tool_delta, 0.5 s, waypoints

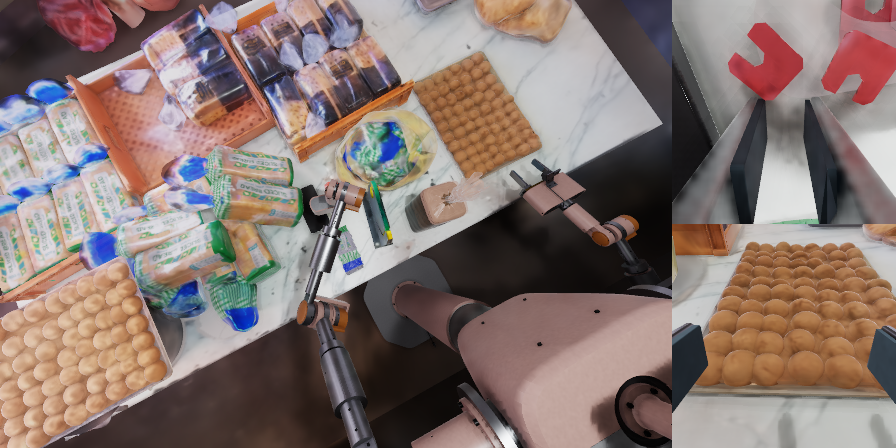R 624 917 312, -43 39 82, 89 0 46, 78. L -5 1036 200, 1 100 0, 97 -2 26, 17. Camera 1048, 0 99 14, 100 0 0

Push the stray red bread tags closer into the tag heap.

R497500500500500500499 L507501500500500502499
